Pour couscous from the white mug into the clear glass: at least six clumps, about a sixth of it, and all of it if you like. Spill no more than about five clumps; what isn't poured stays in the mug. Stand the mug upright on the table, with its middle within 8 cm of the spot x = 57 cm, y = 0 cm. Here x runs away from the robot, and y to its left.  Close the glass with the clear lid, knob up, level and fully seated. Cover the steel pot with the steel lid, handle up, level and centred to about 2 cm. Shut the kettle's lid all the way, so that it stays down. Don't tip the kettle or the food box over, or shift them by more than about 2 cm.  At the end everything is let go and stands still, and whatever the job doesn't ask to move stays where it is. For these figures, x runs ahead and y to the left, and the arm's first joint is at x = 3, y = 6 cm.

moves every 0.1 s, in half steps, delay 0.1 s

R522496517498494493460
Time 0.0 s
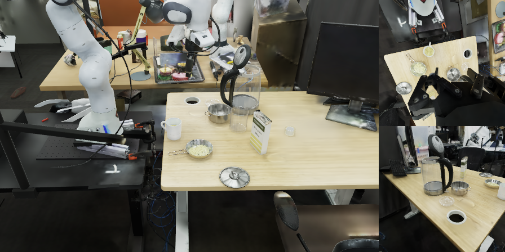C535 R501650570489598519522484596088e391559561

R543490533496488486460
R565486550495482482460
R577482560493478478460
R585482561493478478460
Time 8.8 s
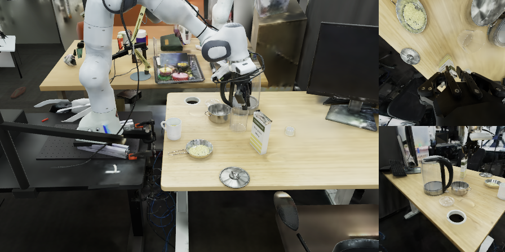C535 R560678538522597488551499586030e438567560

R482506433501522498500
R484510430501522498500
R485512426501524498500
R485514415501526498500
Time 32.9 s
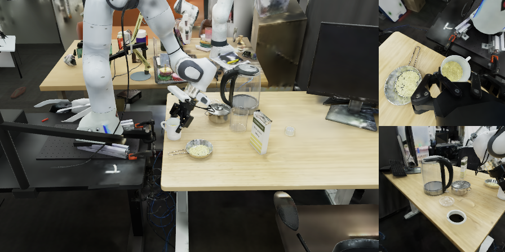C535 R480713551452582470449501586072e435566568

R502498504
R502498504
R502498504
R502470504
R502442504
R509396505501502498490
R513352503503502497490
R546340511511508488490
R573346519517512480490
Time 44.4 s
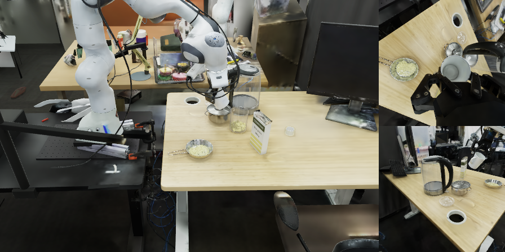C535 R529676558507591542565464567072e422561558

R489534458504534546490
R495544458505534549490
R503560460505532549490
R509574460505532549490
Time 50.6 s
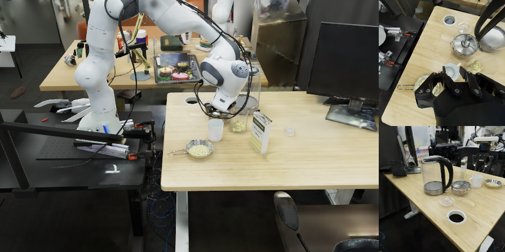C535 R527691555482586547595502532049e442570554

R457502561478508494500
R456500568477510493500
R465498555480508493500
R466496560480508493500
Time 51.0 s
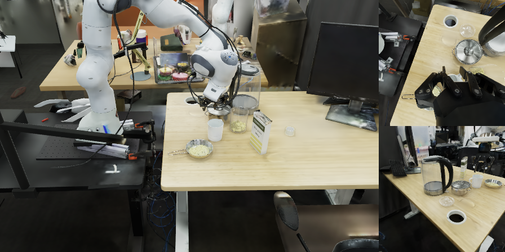C535 R521692565484590540596504528050e433565558

R467496562478508491500
R465496570478510491500
R474496557481508491500
R476496561481508491500
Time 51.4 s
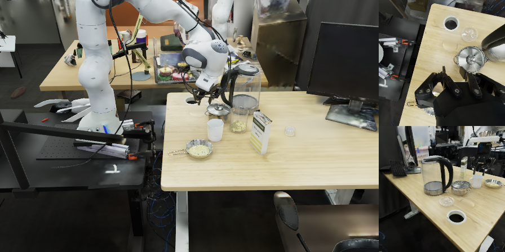C535 R516691576487594532597505525050e425562562

R479496564481508491500
R478496574478508491500
R484496561483506493500
R488498564484508491500
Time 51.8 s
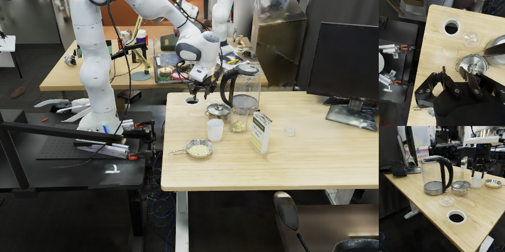C535 R511691587490597523598505521050e420561564

R494500567482508490500
R495502575480510490500
R498500565484506491500
R507502570485506492500
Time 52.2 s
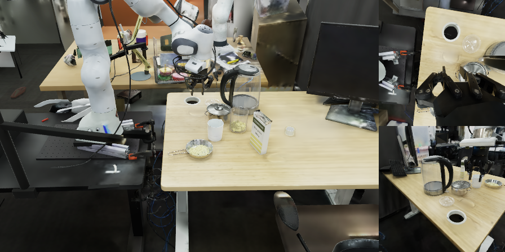C535 R509691598493599515598504517050e417560567

R516506573485508492500
R524510582484508491500
R526510571488506492500
R544518574490506494500
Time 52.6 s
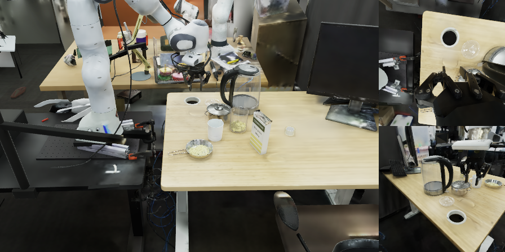C535 R507691608497600507599502513050e418561569

R560528574490506496500
R575536582490506496500
R567534569494504498500
R573544556
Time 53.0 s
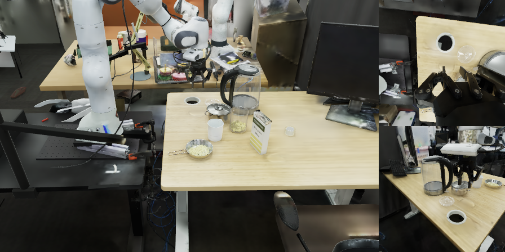C535 R513694618499600501599501510050e425563573

R575548542497502500500
R577548533
R574548531
R567544527
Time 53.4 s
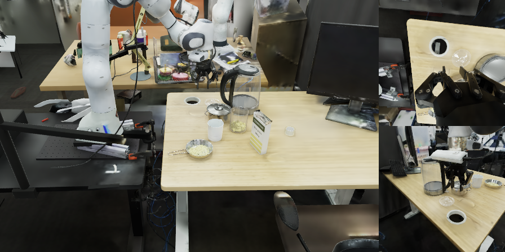C535 R519698621499600499600501510050e432566575

R554534521
R549530517
R545526513
R543524511
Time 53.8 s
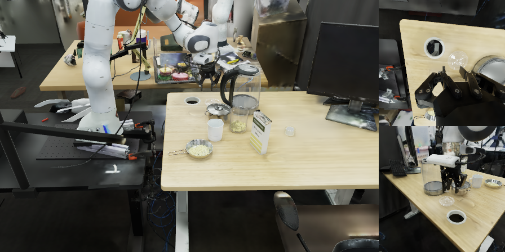C535 R523701623498600500600502509050e438569576

R542526510
R542526510
R542528510
R539526510
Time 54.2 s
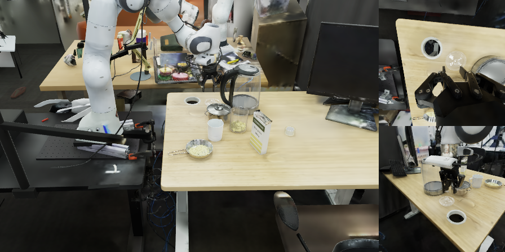C535 R526703623498600500600502509050e441570577

R535522509
R530518508
R527516508
R525514508
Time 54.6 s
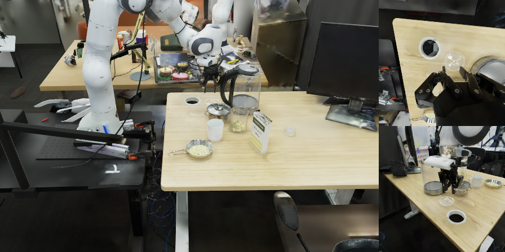C535 R527704623498600500600502509050e442571577

R520514507
R514512505
R509506502
hold
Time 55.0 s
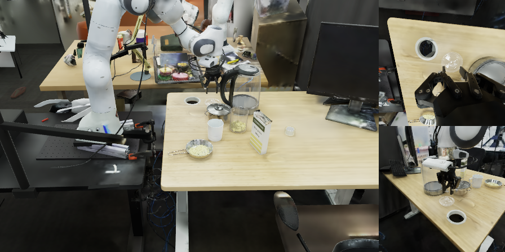C535 R530706624499600500600501510050e444573578

hold
R498496499
R496496499
R496496499
R494496498
R494496498
R494496498
R495496496
R495496496
R501518498
R506538500
R508558499
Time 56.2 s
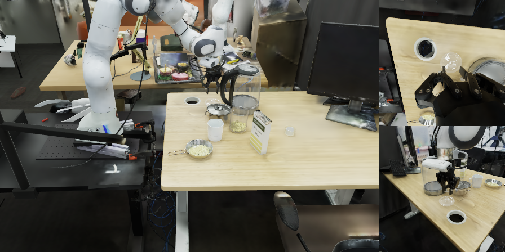C535 R530707624499600500600501510050e446574579

R511574502
R510574504
R510566504
R512552505
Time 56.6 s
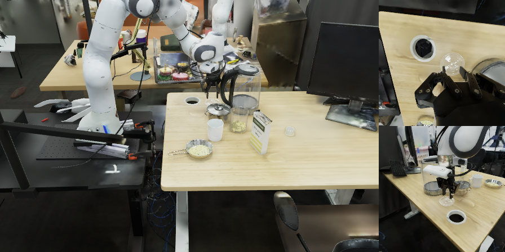C535 R530715623499600499599502510050e449576580

R513542506
R512530508
R513520509
R513514509
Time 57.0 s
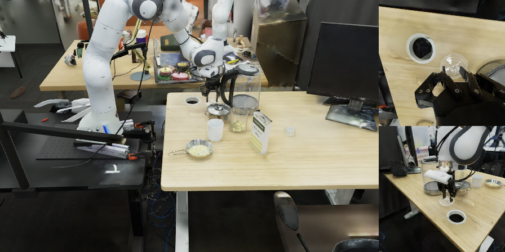C535 R530719623498600499599502510050e451578580

R513512506
R513512506498502499460
R512514505498502499460
R510512506498502499460
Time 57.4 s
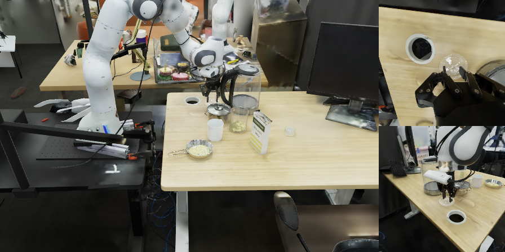C535 R531719624499600499600501510033e452579581

R507510504500500500462
R504506501500500500471
R500506500500500500473
R498506499500500500473
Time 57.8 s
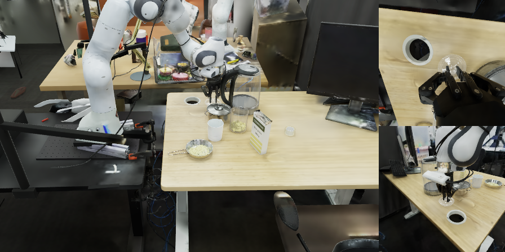C535 R532720624500600499600501510027e452579581

R498506499500500500473
R498506499
R498506499
R498506499
R498506499
R491480498
R486454498
R464414495
R441374491
R415346470500492503490
R417368470500492503490
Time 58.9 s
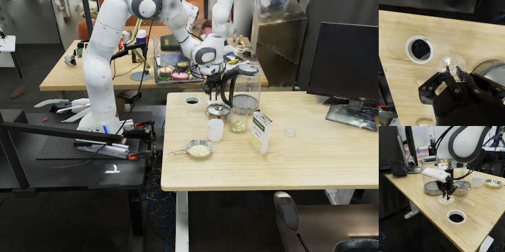C535 R531711624501600499599500510027e447575580

R406368452500486503490
R411394435502480504490
R416408420502476504490
R422418410503472503490
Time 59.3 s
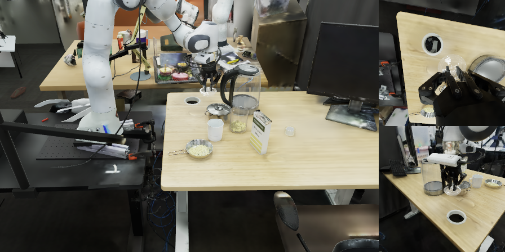C535 R523697618501600498598500518027e434567575

R433436428503478503490
R441442424503476503490
R451444419503470503490
R456442408502466504490
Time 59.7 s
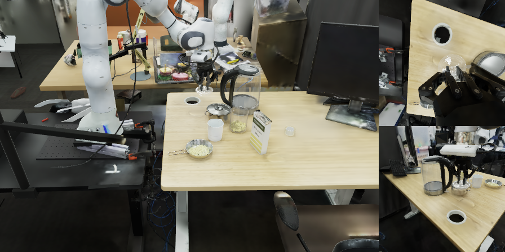C535 R518692607501600498596500529027e425563571

R461450429505474504490
R473454428505472504490
R483460426505466504490
R490462424503464503490
